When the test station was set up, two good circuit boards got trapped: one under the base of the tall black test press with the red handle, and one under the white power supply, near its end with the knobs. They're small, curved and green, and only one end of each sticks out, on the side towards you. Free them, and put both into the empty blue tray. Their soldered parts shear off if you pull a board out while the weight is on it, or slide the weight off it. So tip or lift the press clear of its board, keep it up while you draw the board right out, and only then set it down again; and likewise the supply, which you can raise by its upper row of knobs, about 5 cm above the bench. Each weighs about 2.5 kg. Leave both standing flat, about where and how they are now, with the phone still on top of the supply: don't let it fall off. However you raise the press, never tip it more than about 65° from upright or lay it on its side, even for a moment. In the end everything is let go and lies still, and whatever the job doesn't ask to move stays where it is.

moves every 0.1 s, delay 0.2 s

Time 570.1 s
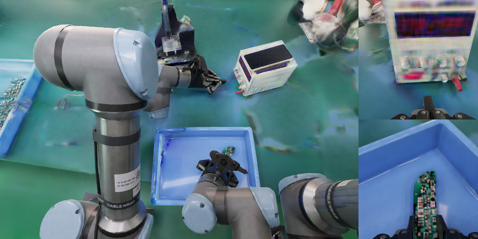C565 R522684289529582549586500450032 L532681375588545517519500402001

R501502500500500500512
hold
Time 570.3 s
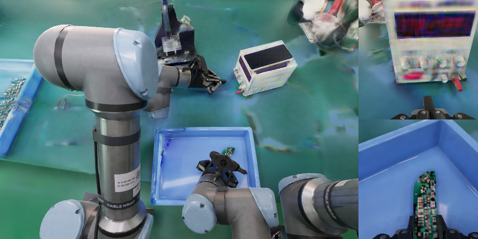C565 R522685289529582549586500450038 L532681375588545517519500402001

hold
hold
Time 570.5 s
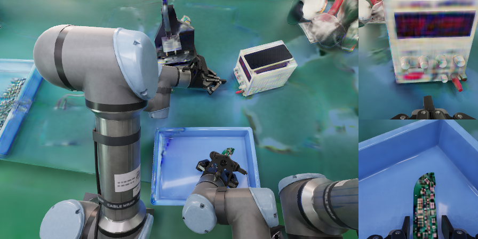C565 R523686289529582549586500450044 L532681375588545517519500402001

hold
hold
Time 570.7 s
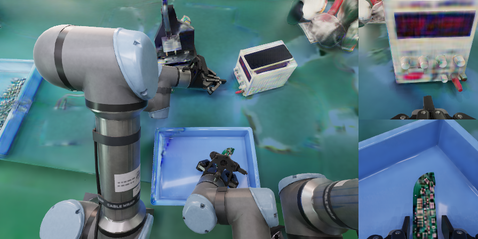C565 R523686289529582549586500450044 L532681375588545517519500402001

R500498500 L499496500
R500497500 L498491500
R500492500 L494479500
R499487500 L491467501
R497471502 L486450502
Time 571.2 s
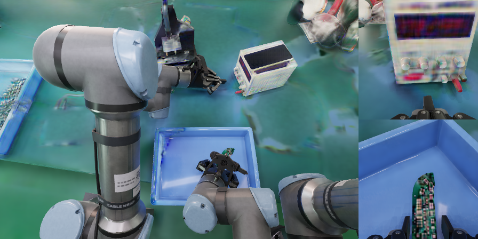C565 R523686289529582549586500450044 L532681375588545517519500402001

R496456504500499500500 L482436502
R492445513500497500500 L475426503
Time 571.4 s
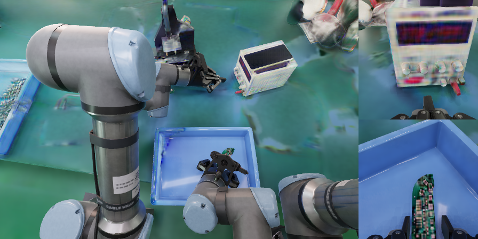C565 R523684289529582549586500450044 L531677375588545517519500402001

R489439522500494500500 L470419504
R482447539500489500500 L462419506
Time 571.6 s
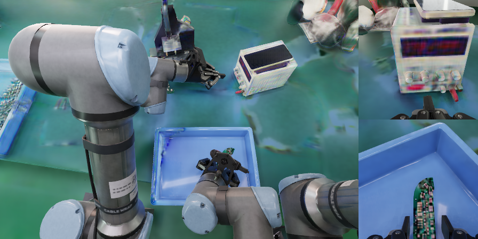C565 R523680289529582549587500450044 L529670375588545517519500402001

R476457554500485500500 L456420507500500499500
R470471568501481500500 L451427509
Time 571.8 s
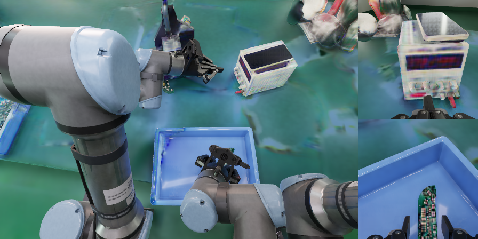C565 R521673292528582550588499452044 L526660376588545517519500402001

R466483579501478500500 L448434510500500498500
R464491586501476500500 L444442512500500497500
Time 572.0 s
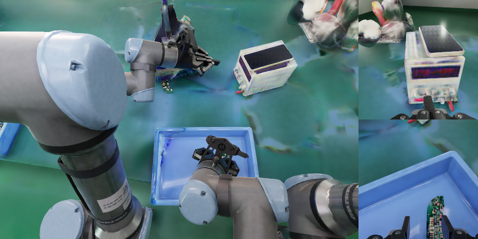C565 R519667297525582551590499457044 L521650377588545517519500402001

R463495590501475500500 L441448514501500497500
R463497593501474500500 L437454515501500496500
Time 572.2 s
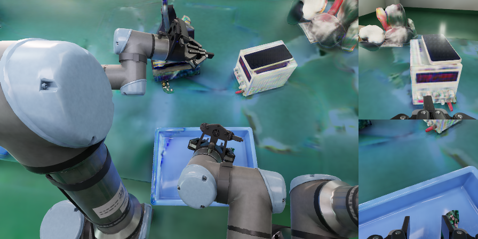C565 R514665306520583553594499465044 L515642378588545517519500402001

R463499594501474500500 L434459517501500496500
R462500594501474500500 L431464517501500496500
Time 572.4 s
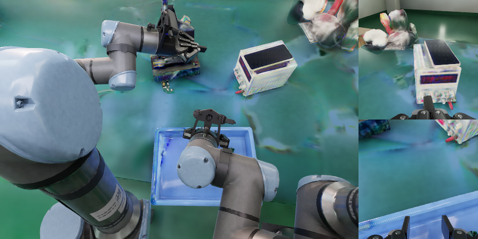C565 R510664317514583555597499475044 L508636380589543517519500402001

R462501594501474500500 L430468518501501496500
R455504590501474500500 L429470519501501496500
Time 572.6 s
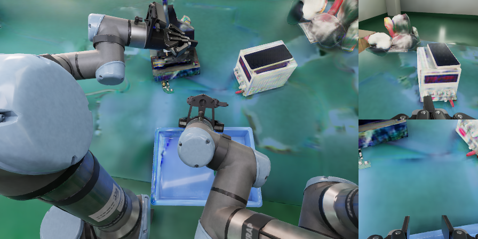C565 R506664325510583556599499483044 L502632381589542517518500402001

R448507586501475500500 L428472519501501495500
R440512575501478500500 L430473518501500495500
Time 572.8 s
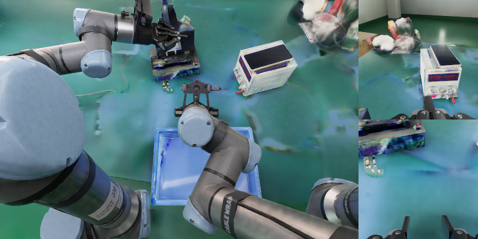C565 R502664336504583556600499494044 L494628383590541517518500402001

R433516564500481500500 L431473518501500495500
R435517550500485500500 L438476516501500496500
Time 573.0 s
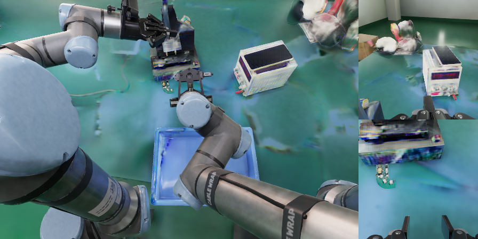C565 R496664347498582556600499505044 L486625386591539516518500402001

R439518539500488501500 L445479514501500497500
R452515528500492501500 L458485511
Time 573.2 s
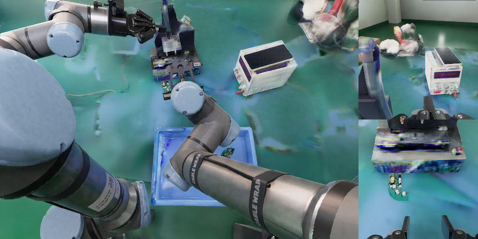C565 R487666357491582556599499516044 L475621389592537516517500402001

R463512520500494501500 L468489508
R476508512500497500500 L479494505
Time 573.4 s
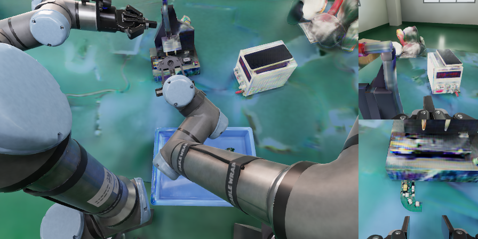C565 R479668362488582555598499521044 L468618391592535516517500402001

R486505507 L487497503
R492503504 L493499501
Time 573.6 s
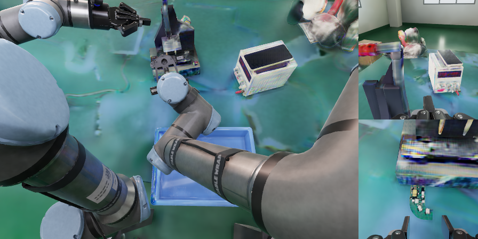C565 R474670365486582555597500524044 L464616392592535516517501402001

R495502502 L496500500
R497501501 L498501500
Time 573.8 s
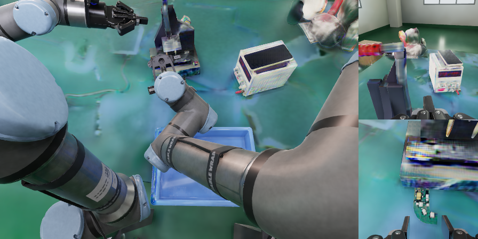C565 R473670366486582555597500525044 L463615392592535517517501402001

hold
hold
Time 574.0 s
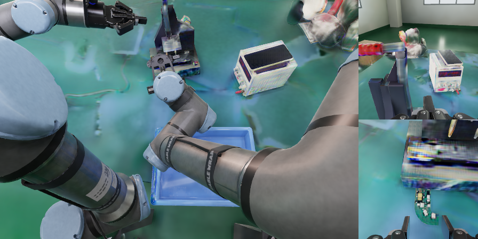C565 R472671366486582555597500525044 L462615392592535516517501402001

hold
hold
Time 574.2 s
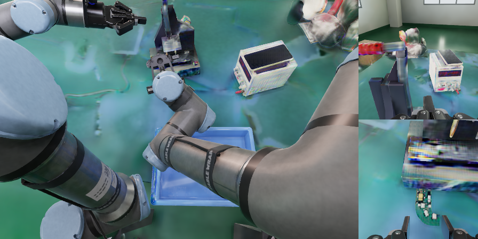C565 R472671366486582555597500525044 L462615392592535516517500402001

hold
R500502501 L507500501
R500504503 L513500502
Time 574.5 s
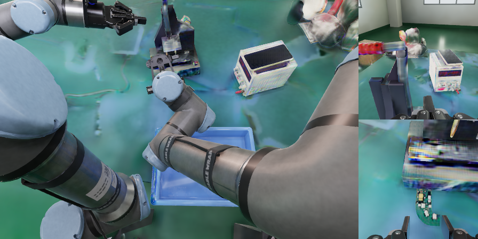C565 R471671366486582555597500525044 L462615392592535517517500402001

R499510508500501500500 L530499506
R497514514 L544498509
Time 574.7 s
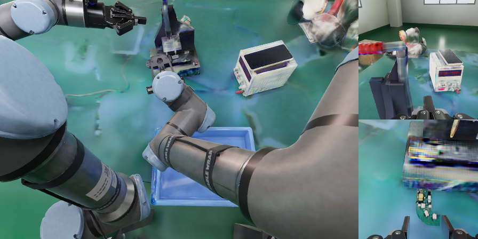C565 R471671366486582555597500525044 L462616392592535517518500402001

R496522521500503501500 L554498512
R495527526500504501500 L560497513
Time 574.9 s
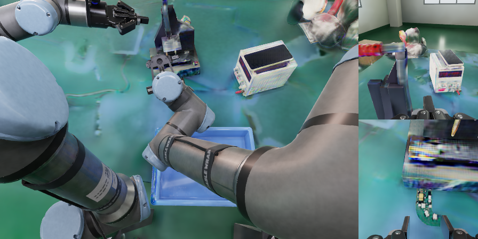C565 R471672367486582555597499525044 L465616393592535517517500402001

R494530528500504501500 L551497514
R494530528500505500500 L541498516
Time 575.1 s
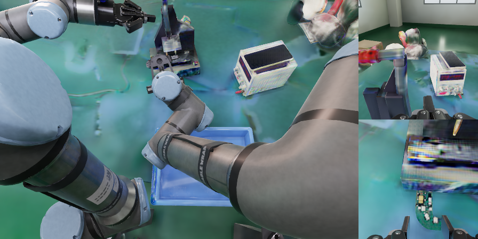C565 R471674369487582555597499524044 L471615394592535517518500402001

R495528524500504500500 L526498518
R497525520500503500500 L514499520
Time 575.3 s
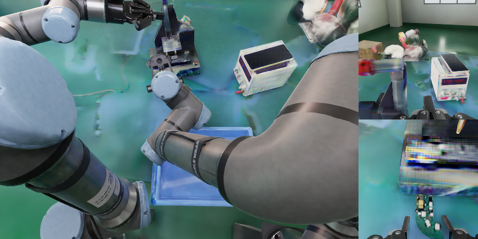C565 R470678372487582555597500522044 L477615396592535517518500402001

R498522515 L506497521
R499520512 L501496521
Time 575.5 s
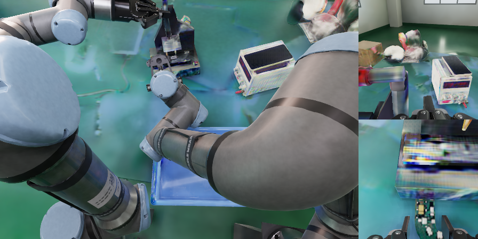C565 R469681375488582555598500521044 L481615398592535516518500402001

R499516508 L498495523
R500513506 L497494526
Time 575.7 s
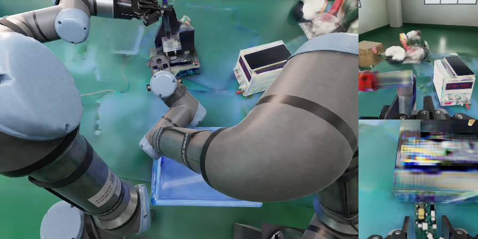C565 R469684377489583555598500520044 L482615400592535516518500402001

R500509504 L496493528
R500506503 L495493530
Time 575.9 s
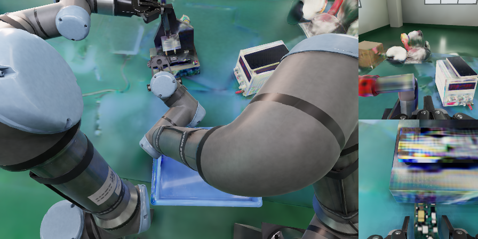C565 R469686378489583555598500520044 L482615403592535517518500402000

R500503502 L495494527
R500501501 L496495525
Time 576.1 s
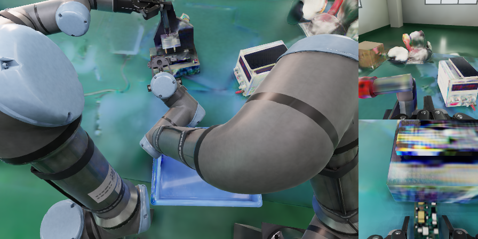C565 R469688379489583555598500520044 L481614407592535517517500402000

R501500501 L497496518
L498497512
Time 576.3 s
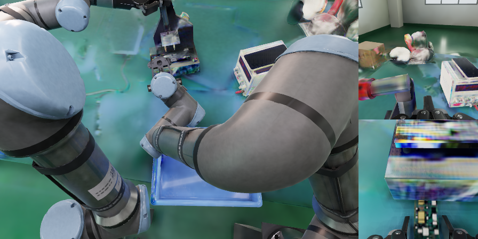C565 R469688379489583555598500520044 L481614409592535516517500402000

L499498507
L500498503
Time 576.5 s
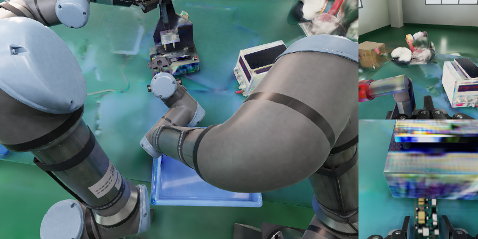C565 R469688379489583555598500520044 L480613412592535516517500402000

L500498502
hold
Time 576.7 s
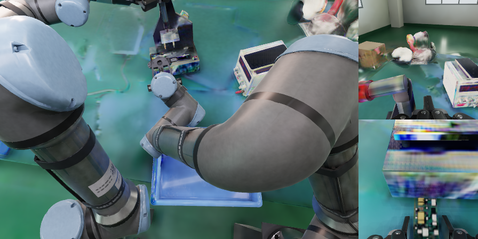C565 R469688379489582555598500520044 L480613413592535516517500402000

hold
hold
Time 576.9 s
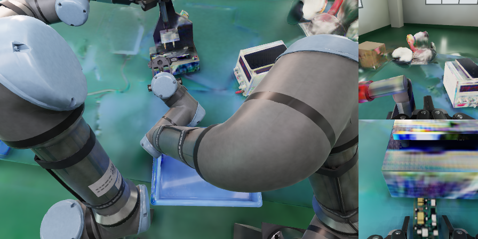C565 R469688379489582556598500519044 L480613414592535516517500402000

hold
hold
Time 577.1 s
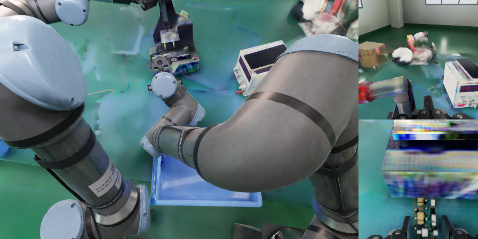C565 R469688379489582556598500519044 L480613414592535516517500402000

R500501500
R500502500
R500504500
R500505500
R500506500
R500506499
R500506499
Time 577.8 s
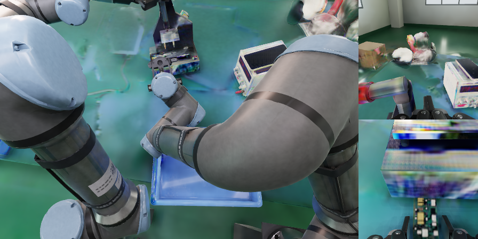C565 R469688379489582556598500519044 L480612414592535516517500402000

R500506499
R500506498
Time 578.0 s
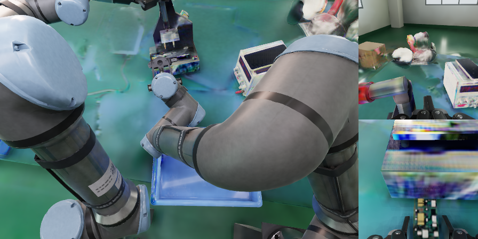C565 R469688380489582556598500519044 L480612414592535516517500402000

R501506498
R501505498
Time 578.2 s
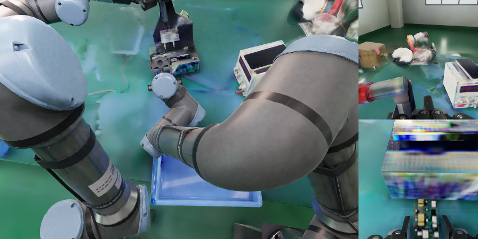C565 R469688380489582556598500519044 L480612414592535516517500402000

R501505498
R501504498
R501503498
R501502498499500499490
R501502498499500499490
R501501498499500499460
R501500498500500499460
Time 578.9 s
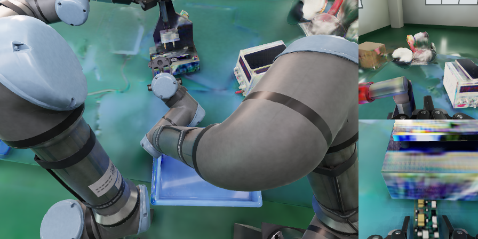C565 R468688380489582556598500519044 L480612414592535516517500402000

R501498497500500500461
R502496497500500500466
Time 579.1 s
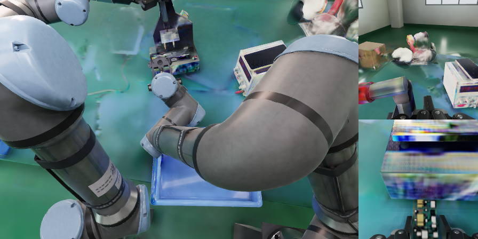C565 R469688380489582556598500519037 L480612414592535516517500402000

R501497498500500500468
R500497498500500500468
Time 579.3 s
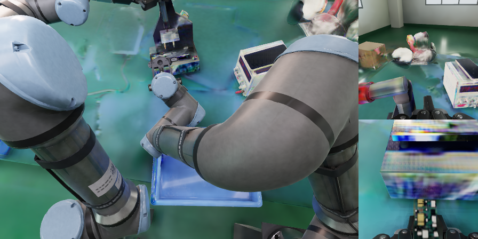C565 R469688380489582556598500519032 L480612414592535516517500402000

R500500500500500500468
R500500500
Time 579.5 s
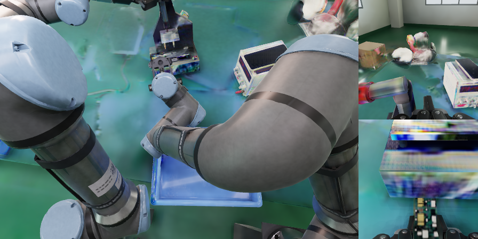C565 R469688379489582556598500519032 L480612414592535516517500402000

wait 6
R501499494
R502498489
R506495475497498499490
R509490462494497499490
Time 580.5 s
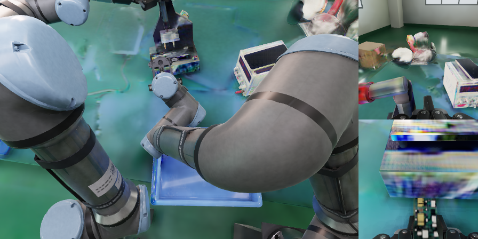C565 R469688379489582556598500519032 L480612414592535516517500402000

R513487453490495498490
R515485446487494497490
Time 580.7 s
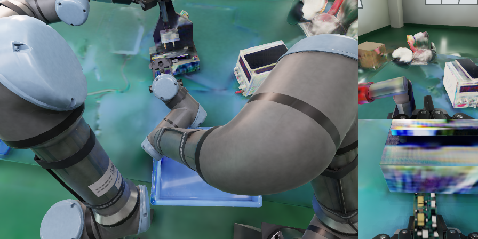C565 R470688378489582556598500519032 L480612414592535516517500402000

R517478452489495498490
R518471459491495498490
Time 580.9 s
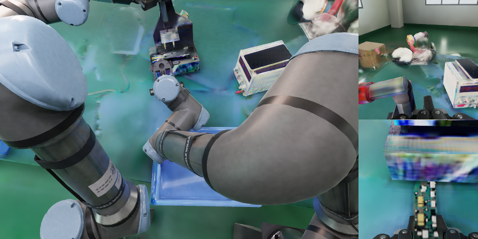C565 R471686371489585552598500521032 L480612414592535516517500402000

R521458468497497499490 L501501495
R524448475501498500490 L502502490
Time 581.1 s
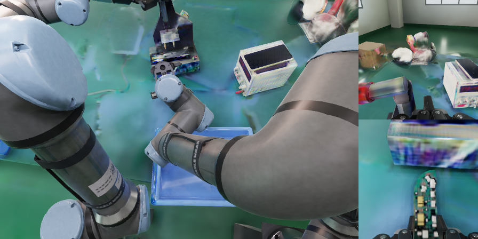C565 R473684365489587547597500524032 L480612414592535516517500402000

R523450469504500501490 L503503483
R522455462505501501490 L504505477
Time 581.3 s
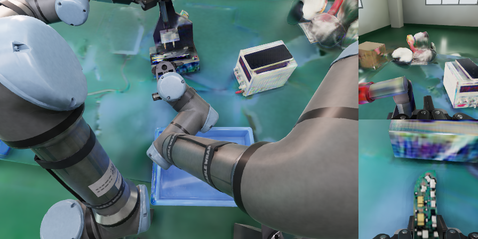C565 R475681362489588545597500525032 L480612414592535516517500402000

R519469443505503501490 L504505474
R516481427505505501490 L504506473
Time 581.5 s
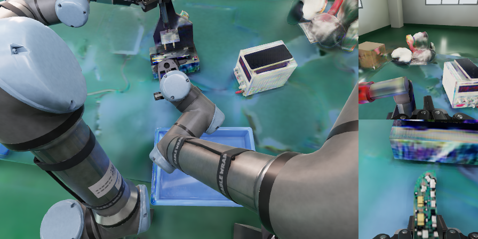C565 R479673358488588546597500526032 L481613412592535516517500402000

R514491412505506501490 L504506475
R512497403504507501490 L503506478
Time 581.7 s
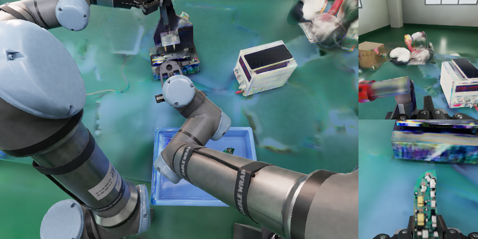C565 R481669352488587548597499525032 L481613409592535516517500402000

R512499398504508502490 L503505481
R512501395504508501490 L502505483
